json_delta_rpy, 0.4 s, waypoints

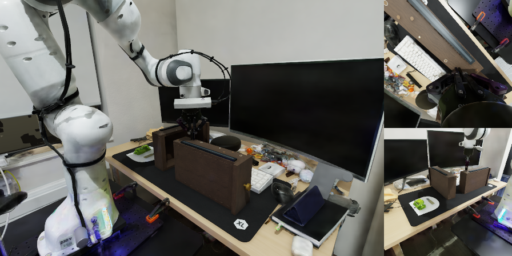R 413 -61 208, 1 0 -100, -65 76 -1, 6. Camera -164 -589 488, 70 65 -29, 67 -74 -3

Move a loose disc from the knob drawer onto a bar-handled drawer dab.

{"arm": {"position": {"x": 41.0, "y": 122.0, "z": 25.0}, "rotation": {"roll": 0.1, "pitch": 0.2, "yaw": 0.2}, "grip": 0.00}}
